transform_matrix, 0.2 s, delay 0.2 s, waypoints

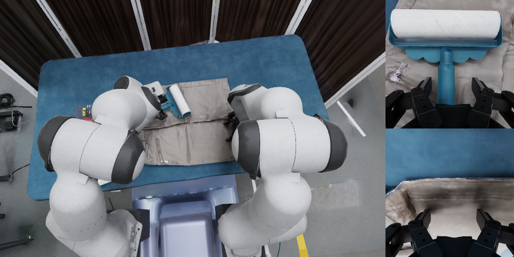R 390 -229 20, -1 48 -88, -100 -3 -1, 70. L 507 69 34, 10 -33 -94, -92 -38 3, 62. Camera 39 -47 1116, 32 -2 -95, -5 -100 1
right matrix: 0.035 -0.999 -0.009 0.390 -0.874 -0.035 0.484 -0.229 -0.484 -0.009 -0.875 0.020; gripper: 0.070
left matrix: 0.367 -0.924 0.103 0.507 -0.865 -0.380 -0.327 0.069 0.341 0.031 -0.939 0.034; gripper: 0.062

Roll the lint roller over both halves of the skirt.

right matrix: 0.035 -0.999 -0.018 0.388 -0.881 -0.039 0.472 -0.232 -0.472 0.000 -0.881 0.010
left matrix: 0.361 -0.924 0.126 0.514 -0.869 -0.382 -0.315 0.072 0.339 0.004 -0.941 0.033
